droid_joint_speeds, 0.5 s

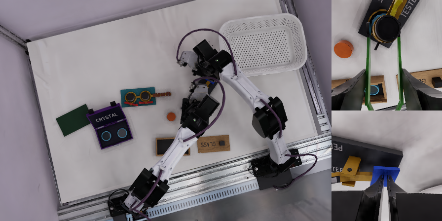R joints 23 131 113 -62 -6 -32, 420 -134 53, 11 14 -98, 82 -58 1, 0. L joints -52 116 95 -53 -11 -31, 272 -21 93, 32 -12 -94, -33 -94 1, 51. Camera 219 108 1322, 8 -2 -100, -26 -97 0

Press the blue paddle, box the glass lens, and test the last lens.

[0.01, 0.00, 0.12, -0.13, 0.00, 0.01, 1.00, 0.00, 0.00, 0.00, 0.00, 0.00, 0.00, 0.43]
